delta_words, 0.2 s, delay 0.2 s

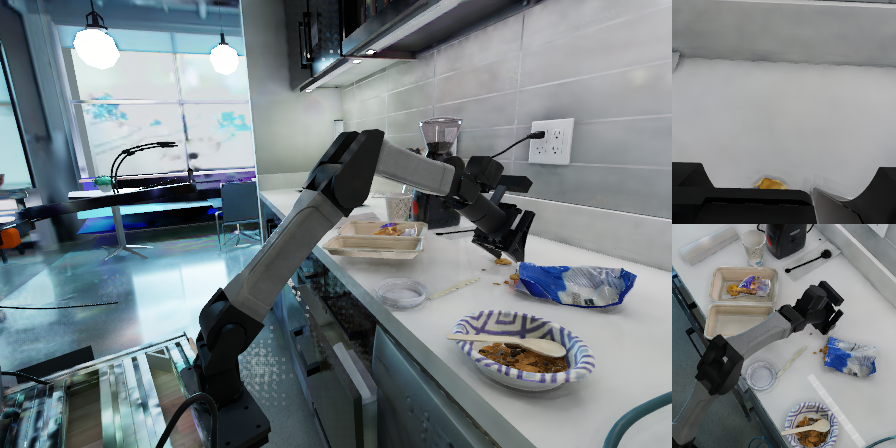R 374 267 711, 76 59 27, 35 -3 -93, 57. Camera 283, -1 23 97, 100 4 0

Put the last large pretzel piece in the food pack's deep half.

R left 5 up 30 tipaway 3 tipright 1
